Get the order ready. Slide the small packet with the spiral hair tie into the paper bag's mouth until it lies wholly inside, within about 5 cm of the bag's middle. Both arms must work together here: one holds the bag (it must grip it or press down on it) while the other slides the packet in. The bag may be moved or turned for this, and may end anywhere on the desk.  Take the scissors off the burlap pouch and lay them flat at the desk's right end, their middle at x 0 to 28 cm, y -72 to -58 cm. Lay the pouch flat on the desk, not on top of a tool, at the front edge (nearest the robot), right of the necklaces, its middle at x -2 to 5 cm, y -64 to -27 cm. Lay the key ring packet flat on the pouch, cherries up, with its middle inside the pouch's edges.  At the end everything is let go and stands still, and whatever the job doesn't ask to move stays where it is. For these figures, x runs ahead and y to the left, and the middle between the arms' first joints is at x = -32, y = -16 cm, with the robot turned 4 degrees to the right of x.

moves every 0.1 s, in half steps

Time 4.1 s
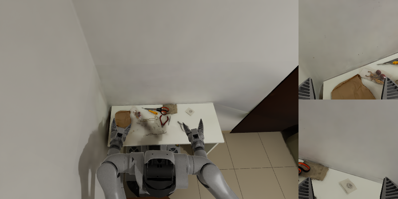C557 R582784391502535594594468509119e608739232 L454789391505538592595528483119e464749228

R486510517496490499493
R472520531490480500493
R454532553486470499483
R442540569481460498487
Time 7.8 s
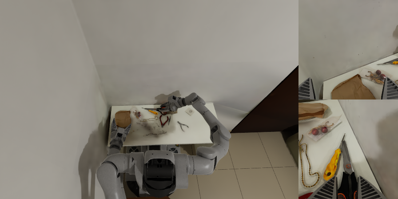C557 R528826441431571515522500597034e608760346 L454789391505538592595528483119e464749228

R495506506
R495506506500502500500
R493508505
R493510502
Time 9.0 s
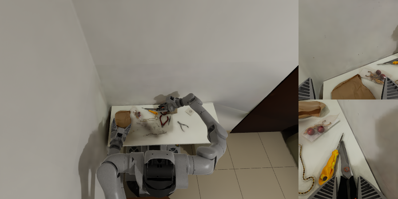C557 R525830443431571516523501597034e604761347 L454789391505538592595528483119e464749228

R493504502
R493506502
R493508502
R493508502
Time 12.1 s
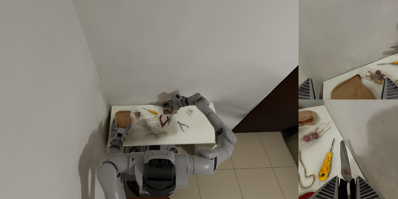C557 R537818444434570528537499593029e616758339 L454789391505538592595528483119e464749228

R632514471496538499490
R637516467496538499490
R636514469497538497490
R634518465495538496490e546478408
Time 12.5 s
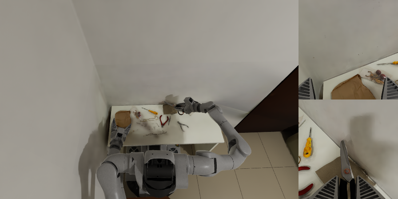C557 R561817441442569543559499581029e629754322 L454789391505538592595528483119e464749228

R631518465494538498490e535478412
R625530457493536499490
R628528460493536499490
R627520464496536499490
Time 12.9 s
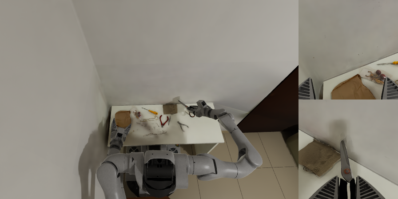C557 R592816438458569559581500558029e636748305 L454789391505538592595528483119e464749228

R628522462496538499490e495516427
R625532457494538501490e480546432
R622540452492540504490
R606540462493536502490
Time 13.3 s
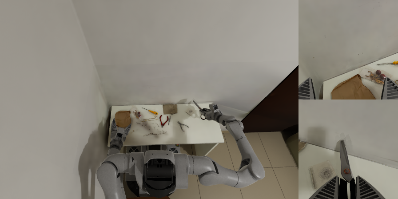C557 R615817433474570567593499537029e635750294 L454789391505538592595528483119e464749228

R594542470496534502490
R572552478499530502490
R555562483500526503490
R531554487500518503490
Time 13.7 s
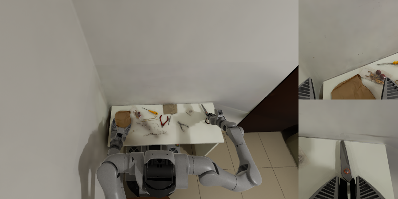C557 R632828428489571569599500515029e631757288 L454789391505538592595528483119e464749228

R519536495502512501490
R510524500
R505516504
R503506505502500501516
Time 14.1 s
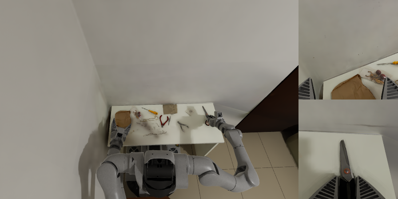C557 R633834427492571570599500512029e629760287 L454789391505538592595528483119e464749228

R502500504502500501516
R503500503500502500512
R500500500500500500500
R500500500
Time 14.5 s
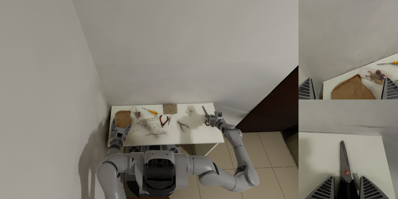C557 R633833428491571570599501512043e629760287 L454789391505538592595528483119e464749228

hold
hold
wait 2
R503476490
R504452480
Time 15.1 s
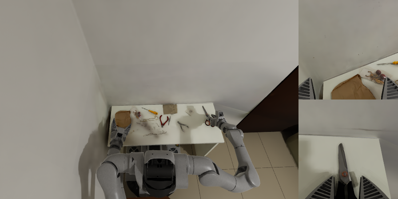C557 R634831428491570571599500512043e629759286 L454789391505538592595528483119e464749228

R474450471500498500500
R451456471503498500500
R410472484507494503500
R379488494512492504500
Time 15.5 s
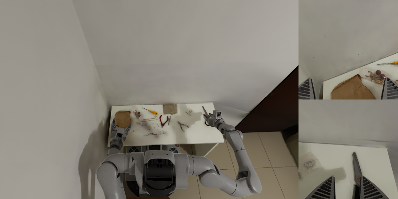C557 R622820424489567573599500515043e628759280 L454789391505538592595528483119e464749228

R363488504516492505495
R363482510517492504495
R366482510517492504494
R366480512519490505500
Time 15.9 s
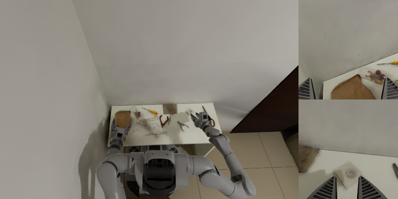C557 R594819425483558579598500521036e622765276 L454789391505538592595528483119e464749228

R367482515512494502500
R368484517
R367484518
R368486519502500501500
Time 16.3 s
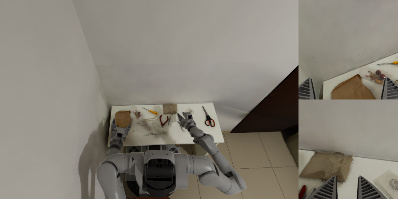C557 R567820426482557580597499522036e614774282 L454789391505538592595528483119e464749228

R370486521499500502500
R369486522
R391496533496500499500
R418510541491500498500
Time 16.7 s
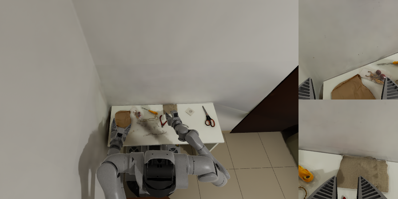C557 R543822430482560578597500522036e600784295 L454789391505538592595528483119e464749228

R451522548487500497500
R475530547484500497500e436514585
R489514530490500500500
R490500510
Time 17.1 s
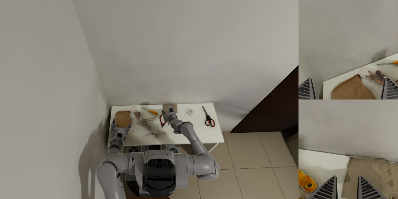C557 R538827436483567573597500522036e590787307 L454789391505538592595528483119e464749228

R499498504
hold
hold
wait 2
R499502504
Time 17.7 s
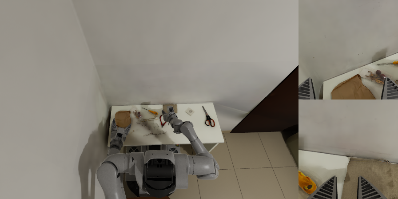C557 R538827437483567572598500522036e589787308 L454789391505538592595528483119e464749228

R498504509
R495504509500502500500
R495502506
R494502508
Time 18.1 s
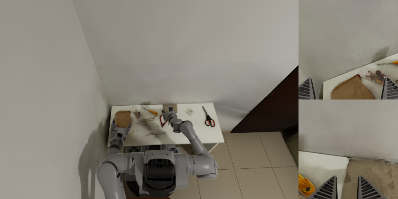C557 R538828438484567572598501521036e588787309 L454789391505538592595528483119e464749228

R495502509501502498500
R494502511
R495502509
R497502510500502500500
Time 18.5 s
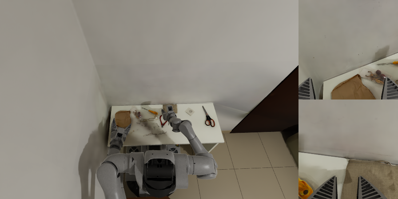C557 R538828440485567572598500520036e587787310 L454789391505538592595528483119e464749228

R494502511
R491502511500502500500
R494502508
R497502507500502500500
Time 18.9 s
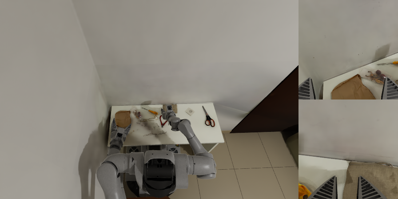C557 R537829442486568572598500519036e585787312 L454789391505538592595528483119e464749228

R495504509
R494506511500502500500
R495502509
R497502507
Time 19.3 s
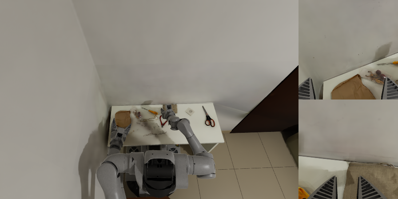C557 R537830443487568572598500518036e584787313 L454789391505538592595528483119e464749228

R497504510
R496504512e487502500
R495502509e488502498
R496506505
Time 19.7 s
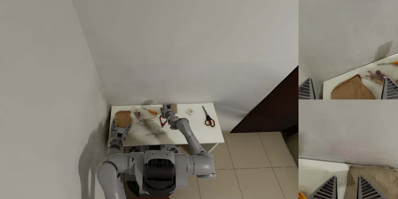C557 R536831445487568572598500518036e582787314 L454789391505538592595528483119e464749228

R499508507
R497506510
R494502508
R495502506
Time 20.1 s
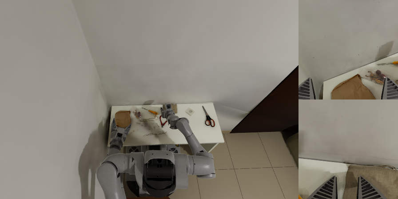C557 R536832446487568572598500518036e582787315 L454789391505538592595528483119e464749228

R495506509
R497504507
R496502505
R496502502
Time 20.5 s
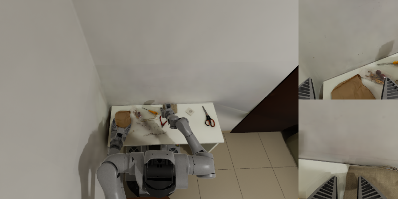C557 R536833447487568572598500518036e582787315 L454789391505538592595528483119e464749228

R496504502
R497506503
R497506503
R499508502
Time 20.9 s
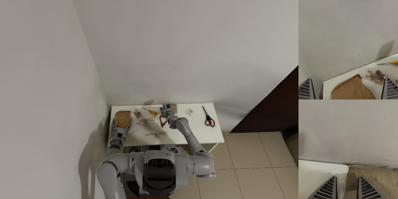C557 R536833448487568572598501517036e582787315 L454789391505538592595528483119e464749228

R500500500
R500500500
hold
hold
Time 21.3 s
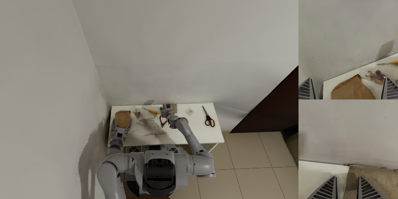C557 R536833448487568572598501518036e582787316 L454789391505538592595528483119e464749228

R498502499500500500464
R498504499500500500464
R498504499500500500486
R498502499500500500492
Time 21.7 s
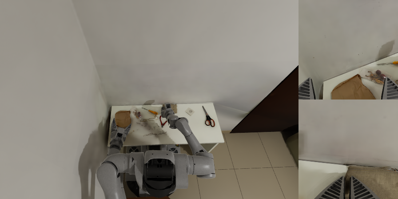C557 R536833448487568572598500518008e582787316 L454789391505538592595528483119e464749228

R500500500500500500492
R500500500500500500492
hold
R504478495504498501492
R509454492506496502492
R517434488510496503492
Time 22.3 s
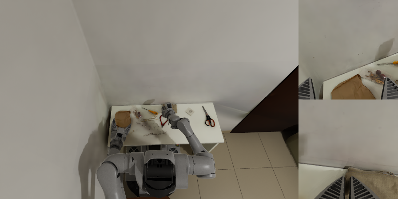C557 R537827447485565575598501519008e585786314 L454789391505538592595528483119e464749228

R521428484512494502492
R532430477510494500492
R546432475510498500492
R556434469512498502492
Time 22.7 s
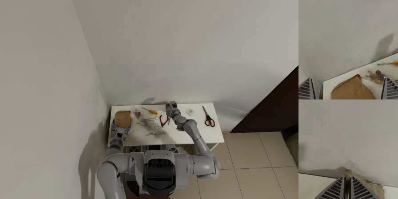C557 R544812444482558579598501521008e593785308 L454789391505538592595528483119e464749228

R562436465512498502492
R567438465512500502492
R570440461510500503492
R573458454e563468435
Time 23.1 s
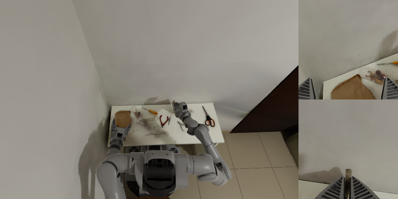C557 R559798437481551584598501521008e604781297 L454789391505538592595528483119e464749228

R576474448500500500492e557466430
R581492445498502499492
R582506437496504499492
R583514433494504498492
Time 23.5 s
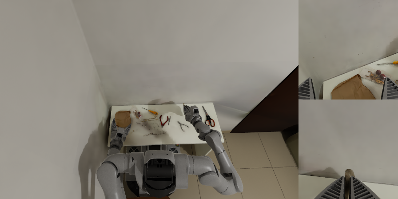C557 R578795427484551584598501518008e613774282 L454789391505538592595528483119e464749228

R581514435494504501492
R583514436494504501492
R586512436493504499492
R586512436494504498492
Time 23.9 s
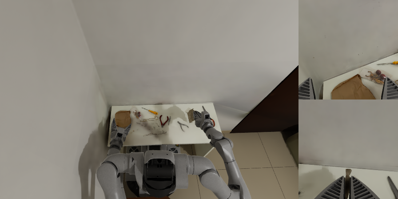C557 R593795417486554583599501516008e615768268 L454789391505538592595528483119e464749228

R586512436496506499492
R587512437494506501492
R592510438494506501492
R592508438494506501492
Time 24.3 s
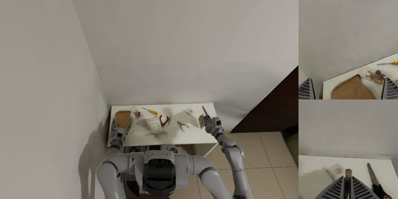C557 R613796403489556582599501513008e614760253 L454789391505538592595528483119e464749228

R592508438496506499492
R588508443496506499492
R582508443496506499492
R545516454496506499492
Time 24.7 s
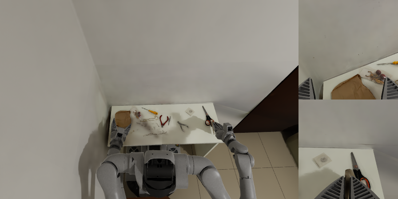C557 R628797393492558581600501510008e612755245 L454789391505538592595528483119e464749228

R511524465496504499492
R473528476496500499492
R452532479
R442536486496500499492
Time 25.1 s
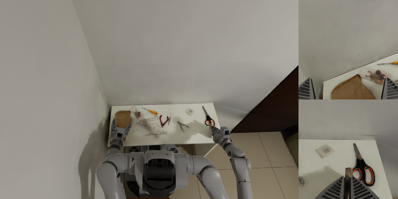C557 R625804388493561579600501509008e608753241 L454789391505538592595528483119e464749228

R441540491
R437546492496500499492
R437546495496500499492e488504496
R438546496496500499492e493506499
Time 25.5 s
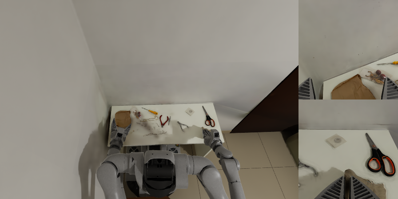C557 R610815385493564577600501508008e603755238 L454789391505538592595528483119e464749228

R439548499496500499492
R443548500496500499492
R448544504497498497492
R458540504
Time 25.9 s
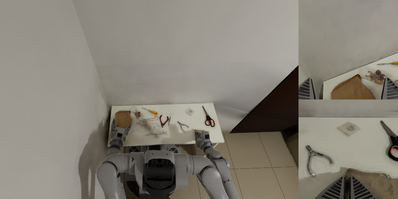C557 R598827384493567574600501508008e600757239 L454789391505538592595528483119e464749228

R466534504
R473528504
R479522504
R491510505500502500522
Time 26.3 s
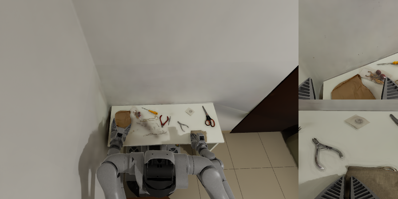C557 R592833385493567574600501508010e599759239 L454789391505538592595528483119e464749228

R501500506500502500522
R502498501500500500517
hold
hold
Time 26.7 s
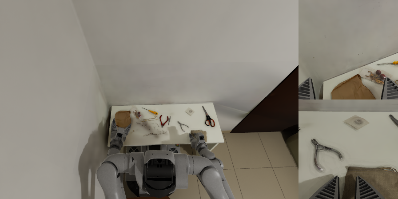C557 R592833385494567574600501508028e599759239 L454789391505538592595528483119e464749228

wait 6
R500478490
R501456480
R480450481498496499500
R460450486498494499500
